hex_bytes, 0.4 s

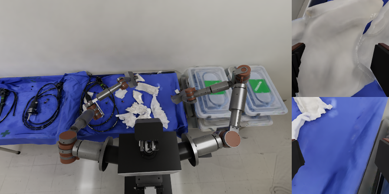R 259 1124 657, -21 76 62, 85 -17 49, 71. L -89 1226 885, 43 73 53, 38 39 -84, 58. Camera 1321, 0 87 49, 100 0 0

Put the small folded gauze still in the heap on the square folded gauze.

8008008008008008000006037E770D7527C27A238F
